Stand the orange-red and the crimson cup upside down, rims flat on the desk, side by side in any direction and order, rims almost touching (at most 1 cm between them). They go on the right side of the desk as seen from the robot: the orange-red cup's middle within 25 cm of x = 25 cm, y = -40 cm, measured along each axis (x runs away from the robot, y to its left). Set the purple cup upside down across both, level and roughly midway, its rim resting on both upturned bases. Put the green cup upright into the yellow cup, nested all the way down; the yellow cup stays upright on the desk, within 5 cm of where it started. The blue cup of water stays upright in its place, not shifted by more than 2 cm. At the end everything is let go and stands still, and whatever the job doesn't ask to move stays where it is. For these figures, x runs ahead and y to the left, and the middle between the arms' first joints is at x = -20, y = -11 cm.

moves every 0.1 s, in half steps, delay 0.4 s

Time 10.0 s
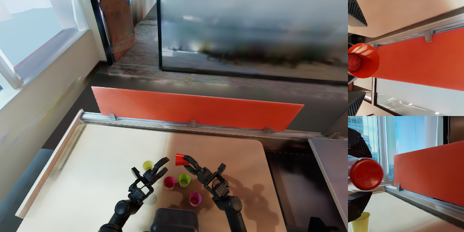C548 R522745382428512569509599492063e594762261 L499745378572511569512401503108e410767262

R605558506506490435490 L483550463523526554500
R603560507506490435490 L485550465523526554500
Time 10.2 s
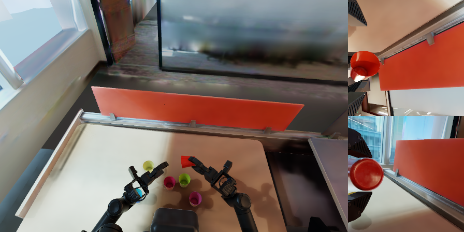C548 R532750382430525567530595495063e603756263 L497750374575520563531405493108e400761264

R597564503504490435490 L489546471525526552500e465458533
R593564504504490435490 L493546472523526552500e475466536
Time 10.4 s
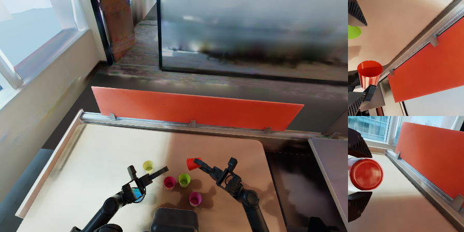C548 R544757382437543564556583500063e613747265 L494756369576531558551416479108e391754267

R585564502506488435490 L496546474523526552500
R577562503504488437490 L498542478525528552500
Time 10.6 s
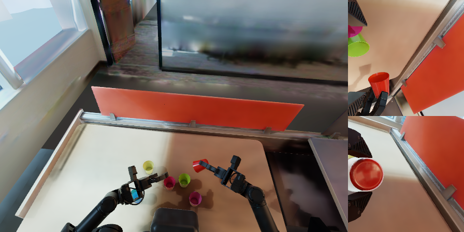C548 R555764383446555564574568504063e618740267 L493762365573542554564430467108e386749269

R564560500505488441490e503492514 L503540484523528552500
R558558501505488443490e497500510 L507536489523526552500
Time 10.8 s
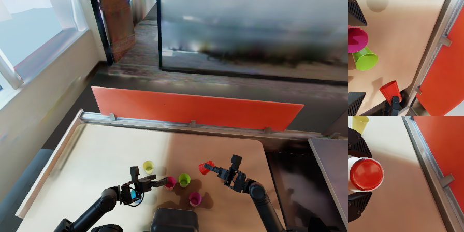C548 R562769383455563563584553507063e621737268 L492766363571549551570442459108e384746272

R538552497501492466490 L514532501520522542500
R524546496499496488490 L520532504517520533500
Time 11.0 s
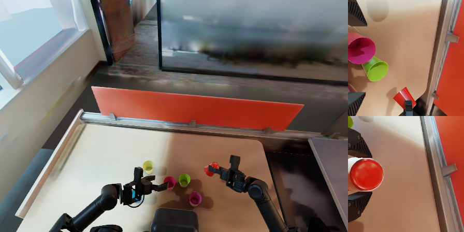C548 R571776384468571563594532511063e622734269 L491771360565558549575460448108e382743277

R516528497 L511520507508510517500
R508514495 L506506501
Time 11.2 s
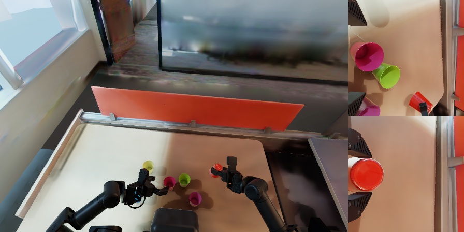C548 R579782385482575564598511515063e623733270 L491776359557566548576480438108e383742283

hold
hold
